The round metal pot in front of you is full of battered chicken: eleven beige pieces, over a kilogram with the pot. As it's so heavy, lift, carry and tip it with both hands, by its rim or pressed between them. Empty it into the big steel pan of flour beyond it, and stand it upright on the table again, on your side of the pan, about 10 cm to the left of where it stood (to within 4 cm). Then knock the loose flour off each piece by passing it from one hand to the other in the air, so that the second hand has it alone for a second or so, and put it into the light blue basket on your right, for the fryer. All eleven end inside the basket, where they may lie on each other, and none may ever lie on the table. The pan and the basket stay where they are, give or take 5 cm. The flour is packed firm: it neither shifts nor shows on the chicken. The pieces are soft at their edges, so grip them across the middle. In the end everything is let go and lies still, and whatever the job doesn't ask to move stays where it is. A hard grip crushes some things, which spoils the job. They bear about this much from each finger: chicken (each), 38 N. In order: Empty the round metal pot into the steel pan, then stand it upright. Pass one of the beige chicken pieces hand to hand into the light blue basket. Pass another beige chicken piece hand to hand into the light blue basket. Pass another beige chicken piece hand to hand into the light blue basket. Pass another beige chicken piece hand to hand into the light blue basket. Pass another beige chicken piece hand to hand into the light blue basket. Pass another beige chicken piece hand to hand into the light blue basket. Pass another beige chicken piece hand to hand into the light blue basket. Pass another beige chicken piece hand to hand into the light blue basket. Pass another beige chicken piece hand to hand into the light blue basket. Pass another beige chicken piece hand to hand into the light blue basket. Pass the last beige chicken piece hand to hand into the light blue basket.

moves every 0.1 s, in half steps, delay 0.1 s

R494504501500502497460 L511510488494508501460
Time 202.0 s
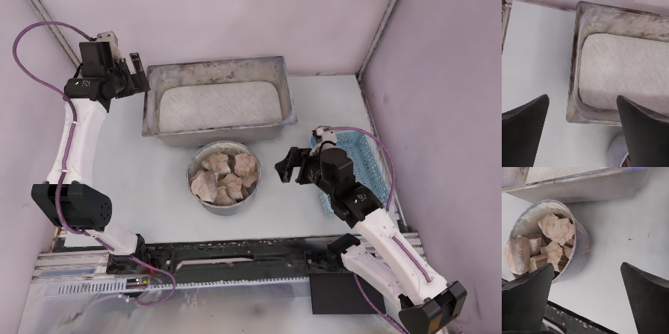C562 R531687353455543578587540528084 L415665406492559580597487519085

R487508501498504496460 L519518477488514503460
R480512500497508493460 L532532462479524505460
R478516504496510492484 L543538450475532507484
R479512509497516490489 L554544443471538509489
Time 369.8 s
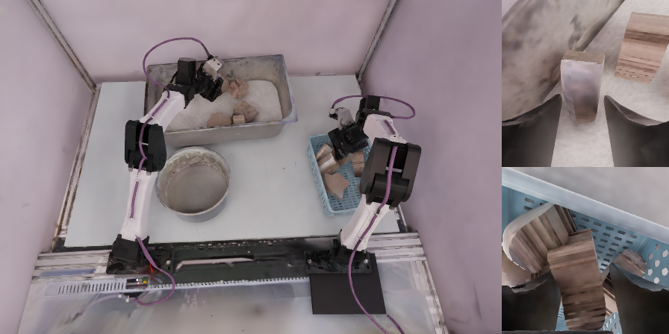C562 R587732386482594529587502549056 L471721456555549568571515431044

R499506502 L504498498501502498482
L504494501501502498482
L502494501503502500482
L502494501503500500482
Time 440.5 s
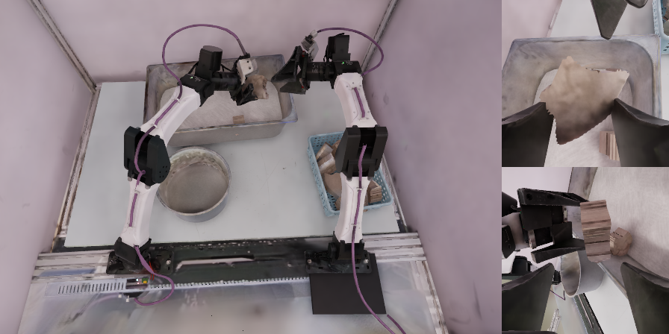C562 R524678420409529529538587533084 L508688424587536533526523406065

R494500505 L504478495
R498502503 L502482494
L502484494
L501486496
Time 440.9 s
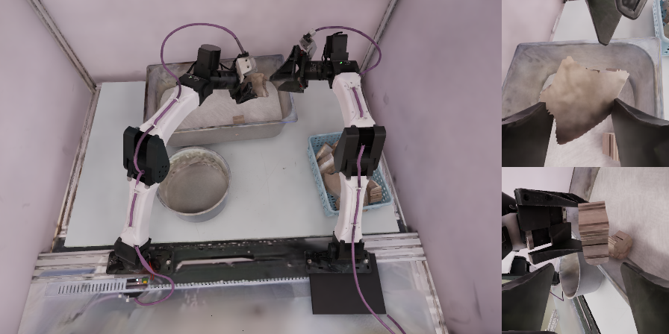C562 R523678421408528529537586535084 L508686425588534533526524406065

L501490496
hold
L501506498
L503510500
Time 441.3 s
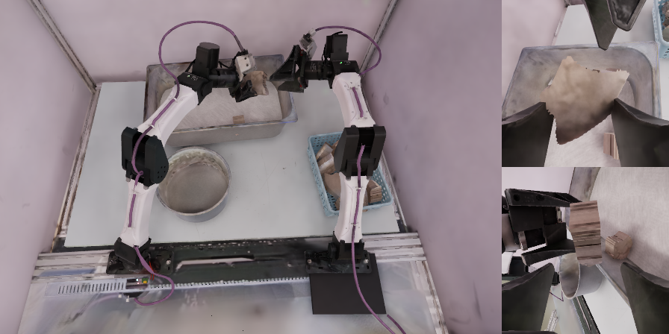C562 R523677422408528529537586535084 L507683424588533534526525407065

L503510500
L503510500
L503508500
L500508500
L500508500
L500508500
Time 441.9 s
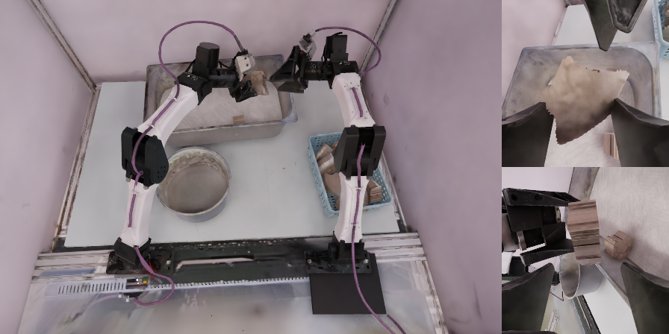C562 R523678421408528529537586534084 L507683424588533534526525407065

L500508500
L499508502
R494502501503498502500 L499508502
R489506502504498505500 L499508502
R478510504505496506500 L500508500
R467506508509496509500 L500508500
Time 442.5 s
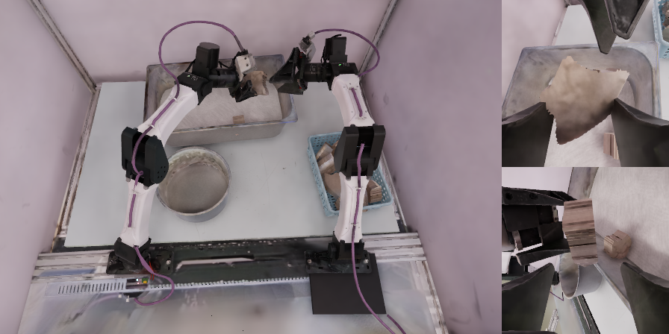C562 R522681421408528528536587533084 L507683424588533534526525407065

R449496513513496507500 L500508500
R436496518513496507500 L499508502
R428496522510498503500 L499508502
R426506528507500500500 L499508502
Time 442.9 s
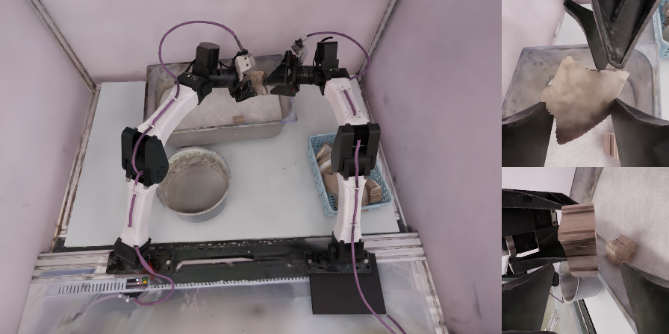C562 R515682422406524526532587536084 L507683424588533534526525407065

R442516532 L500506500
R457516536503508500500 L500506500
R479506532504510498500 L500506500
R493496530507510497500 L500506500
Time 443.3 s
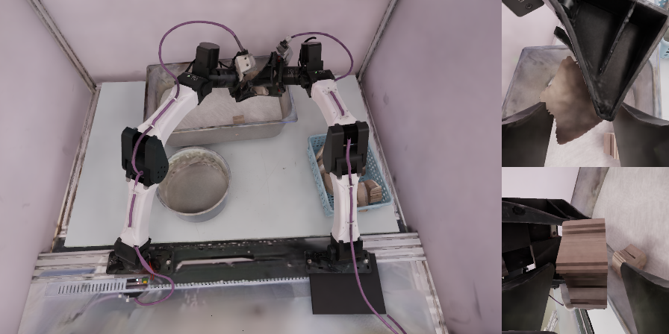C562 R506684423405523523531588537084 L507683424588533534526525407065

R498496526507508497491 L500506500
R498496523507508497491 L500506500
R499498522506508499482 L500506500
R500500520506506499482 L500506500
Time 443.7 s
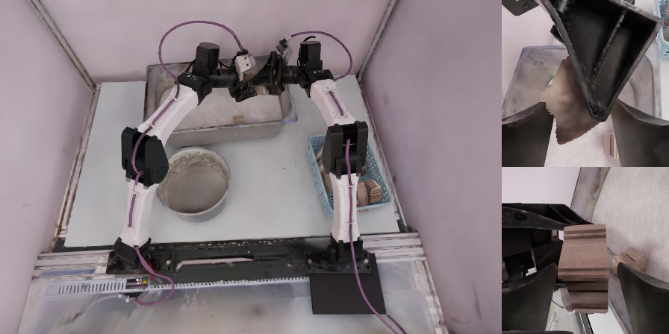C562 R505684424406523525531588537072 L507683424588533534526525407065

R500500517506506499482 L500506500
R499502512504504498482 L500506500
R500500507501502498482 L500506500
R499496502501500498482 L500506500
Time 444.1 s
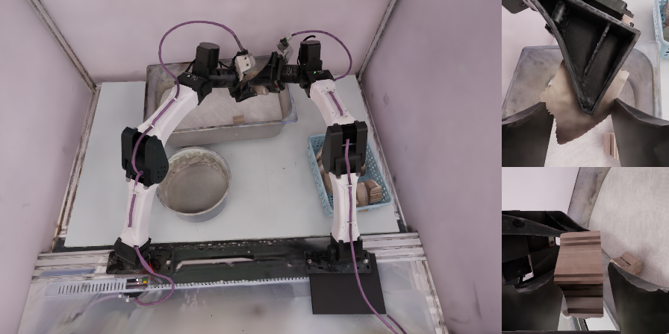C562 R505684426406523527532587538044 L507684425588533534527525407064

R502500501500500500482 L501504498
R503504500498500499482 L502504497
R504502498498500499482 L502504497
R504502498498500499491 L502504497
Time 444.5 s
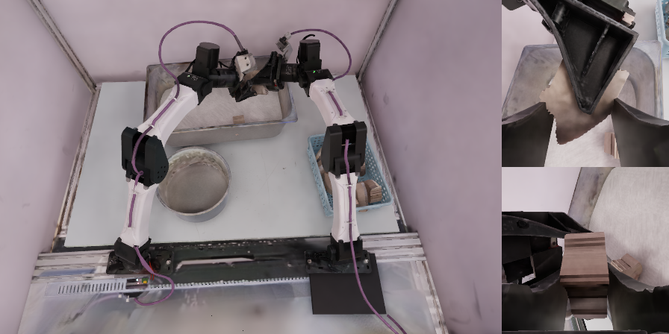C562 R505684426406523527532586539039 L507684425587534535527525407064

R504502498497502500491 L502504497
R503502500497502500491 L502504497500502500521
L502504497500502500521
L502504497500502500518
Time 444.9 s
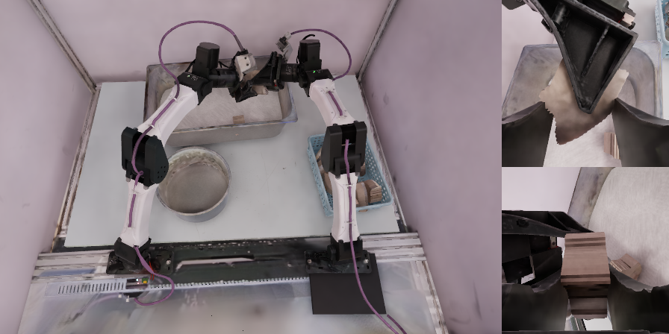C562 R505684426407523527533586539038 L507684425588533535527525407075

R501500496 L500504500
R501500496 L499504502
R499498494 L499504502
R501492496
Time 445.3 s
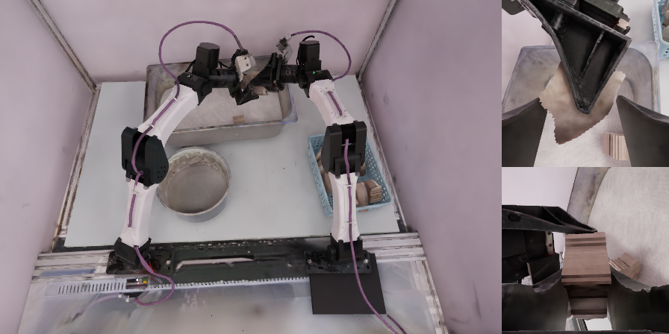C562 R505685426407524528533587537038 L507684424588533534526524407084

R501490496 L488498499
R502488497 L478490496
R515480493 L459478488
R528476488 L444458479
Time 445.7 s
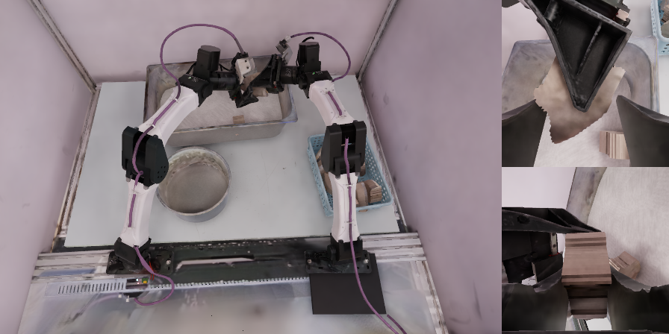C562 R505686426407525527534587536037 L507688423588536532526521406084

R548474475505498496490 L430432477508496496500
R566468464507500493490 L426416479509494494500
R572458448509502487490 L441428482499484494500
R568456436510504483490 L460456481486478495500
